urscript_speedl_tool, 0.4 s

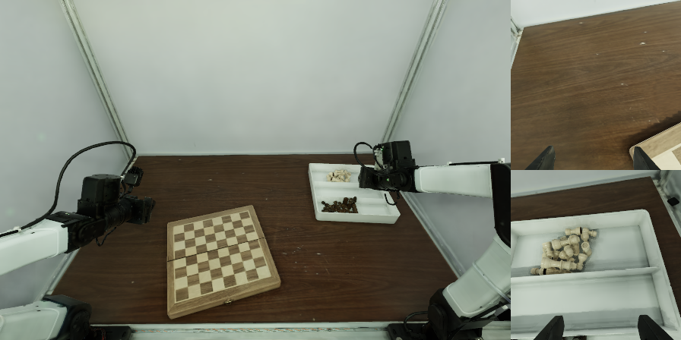R 381 541 614, 4 66 75, 99 7 -11, 61. L -337 521 494, 6 56 83, 99 9 -13, 60. Camera 656, 0 63 78, 100 1 0

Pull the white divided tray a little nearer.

speedl(in_tool([0.051, -0.051, 0.118, 0.10, -0.59, -0.31]), a=5) # right
rq_move(92) # right
speedl(in_tool([0.027, 0.119, -0.039, -0.62, -0.11, 0.37]), a=5) # left
rq_move(92) # left
